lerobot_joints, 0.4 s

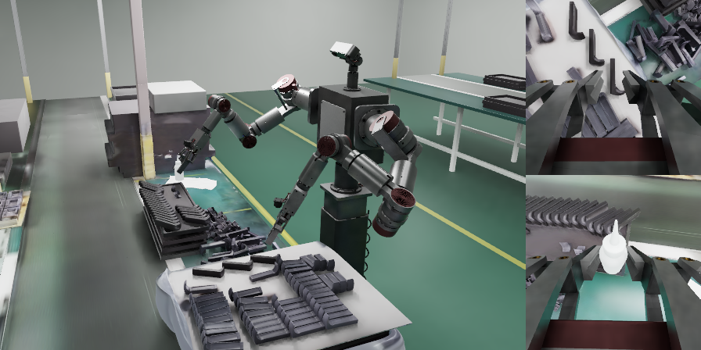R joints 144 -68 -85 -87 20 101 2, 607 -329 185, 65 12 -75, 18 -98 0, 36. L joints 41 35 -60 -114 -67 91 -26, 450 419 187, 40 -24 -88, -51 -86 0, 31. Camera 930 1680 888, -32 -88 -34, -94 34 0
{"right_j1.pos": 144.2, "right_j2.pos": -68.1, "right_j3.pos": -85.3, "right_j4.pos": -87.3, "right_j5.pos": 19.9, "right_j6.pos": 100.9, "right_j7.pos": 1.7, "right_grip.pos": 44, "left_j1.pos": 40.9, "left_j2.pos": 34.6, "left_j3.pos": -59.6, "left_j4.pos": -114.1, "left_j5.pos": -66.7, "left_j6.pos": 91.2, "left_j7.pos": -26.4, "left_grip.pos": 37}

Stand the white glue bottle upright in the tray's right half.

{"right_j1.pos": 146.3, "right_j2.pos": -69.8, "right_j3.pos": -88.1, "right_j4.pos": -77.5, "right_j5.pos": 18.4, "right_j6.pos": 92.0, "right_j7.pos": 1.1, "right_grip.pos": 0, "left_j1.pos": 40.9, "left_j2.pos": 34.6, "left_j3.pos": -59.6, "left_j4.pos": -114.1, "left_j5.pos": -66.7, "left_j6.pos": 91.2, "left_j7.pos": -26.4, "left_grip.pos": 39}
